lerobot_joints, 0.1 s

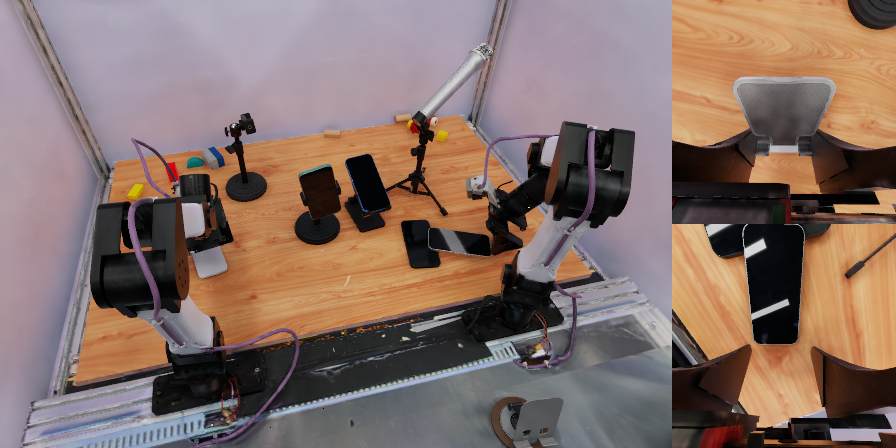R joints -31 79 42 -56 -33 -101, 198 -355 43, 23 49 -84, 93 -36 5, 85. L joints -6 76 34 -6 -12 -13, 315 299 52, 67 14 -73, 21 -98 0, 66. Camera -403 163 779, 69 -16 -70, -23 -97 0
{"right_j1.pos": -30.7, "right_j2.pos": 79.3, "right_j3.pos": 42.3, "right_j4.pos": -56.4, "right_j5.pos": -32.8, "right_j6.pos": -101.4, "right_grip.pos": 99, "left_j1.pos": -6.0, "left_j2.pos": 76.4, "left_j3.pos": 34.2, "left_j4.pos": -5.9, "left_j5.pos": -12.0, "left_j6.pos": -13.2, "left_grip.pos": 77}

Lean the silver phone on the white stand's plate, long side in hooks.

{"right_j1.pos": -28.7, "right_j2.pos": 80.1, "right_j3.pos": 39.3, "right_j4.pos": -52.7, "right_j5.pos": -33.0, "right_j6.pos": -98.5, "right_grip.pos": 100, "left_j1.pos": -6.0, "left_j2.pos": 76.5, "left_j3.pos": 34.2, "left_j4.pos": -6.0, "left_j5.pos": -12.0, "left_j6.pos": -13.3, "left_grip.pos": 30}
